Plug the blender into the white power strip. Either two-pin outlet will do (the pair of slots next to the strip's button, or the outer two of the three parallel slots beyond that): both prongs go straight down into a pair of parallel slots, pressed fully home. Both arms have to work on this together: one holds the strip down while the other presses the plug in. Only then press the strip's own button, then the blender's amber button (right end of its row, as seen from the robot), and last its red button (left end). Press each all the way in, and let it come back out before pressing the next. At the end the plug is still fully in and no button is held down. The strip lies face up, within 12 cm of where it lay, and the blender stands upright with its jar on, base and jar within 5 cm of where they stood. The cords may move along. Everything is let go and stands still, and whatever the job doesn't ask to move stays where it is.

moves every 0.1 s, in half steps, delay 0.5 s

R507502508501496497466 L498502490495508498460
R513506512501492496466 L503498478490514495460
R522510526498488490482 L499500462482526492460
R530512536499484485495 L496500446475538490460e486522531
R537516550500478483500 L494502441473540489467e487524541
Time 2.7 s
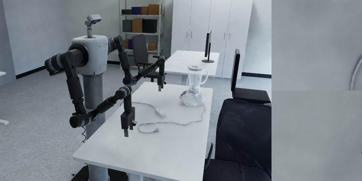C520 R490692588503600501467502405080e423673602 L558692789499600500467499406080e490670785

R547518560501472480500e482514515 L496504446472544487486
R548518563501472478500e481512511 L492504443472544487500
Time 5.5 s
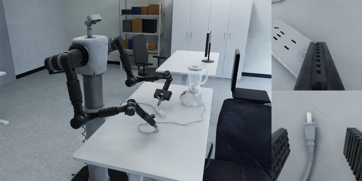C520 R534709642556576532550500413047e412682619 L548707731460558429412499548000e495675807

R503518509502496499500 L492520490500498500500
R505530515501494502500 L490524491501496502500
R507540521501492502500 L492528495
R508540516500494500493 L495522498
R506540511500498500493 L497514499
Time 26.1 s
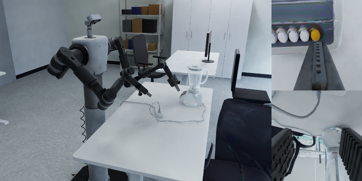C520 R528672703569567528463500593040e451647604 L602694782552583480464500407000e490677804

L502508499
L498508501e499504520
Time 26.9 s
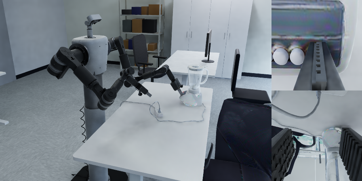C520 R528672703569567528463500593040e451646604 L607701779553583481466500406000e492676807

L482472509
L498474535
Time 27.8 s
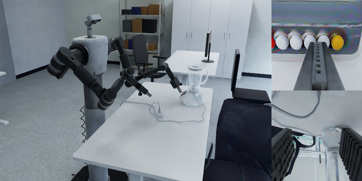C520 R528672703569567528463500593040e451646604 L607697790552583481467499406000e494676813

L504508499
L502508499
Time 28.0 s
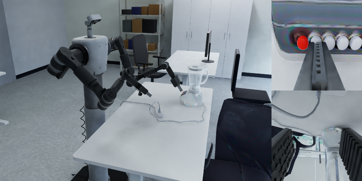C520 R528672703569567528463500593040e451646604 L610697795552583482467500406000e495676816

L500508500
L498508501
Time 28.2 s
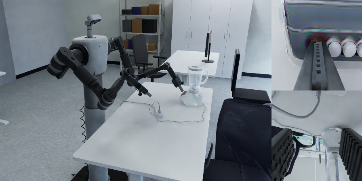C520 R528672703569567528463500593040e451646604 L612700797552583482467500406000e496675818

L498504501
hold
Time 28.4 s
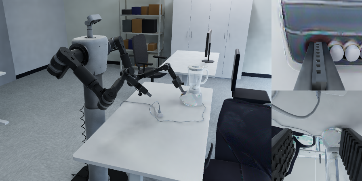C520 R528672703569567528463500593040e451646604 L613700797552583482467500406000e496675818

hold
hold
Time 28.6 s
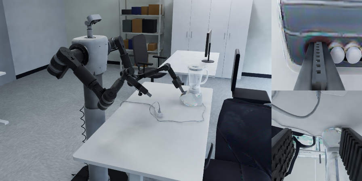C520 R528672703569567528463500593040e451646604 L613701797553583482467500406000e496675818

L491486503
L481470507
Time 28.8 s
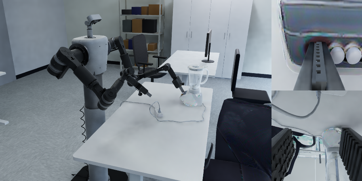C520 R528672703569567528463500593040e451646604 L614701797553583481467500406000e496675818

L474448509500500500540
L472434510500500500540
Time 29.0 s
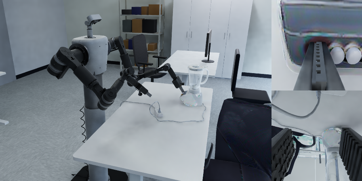C520 R528672703569567528463500593040e451646604 L614701797553583481467500406000e496675818

L479442507499500498527
L487454505499500498507
L494478500
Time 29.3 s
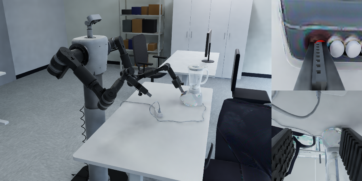C520 R528672703569567528463500593040e451646604 L611699798552583482467500406000e496675818

L500492500e500498487
Le498500488
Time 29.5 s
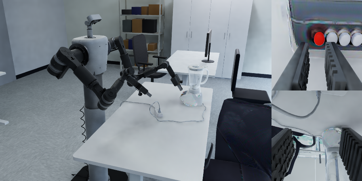C520 R528672703569567528463500593040e451646604 L607693799551584482467500406034e496675818

hold
hold
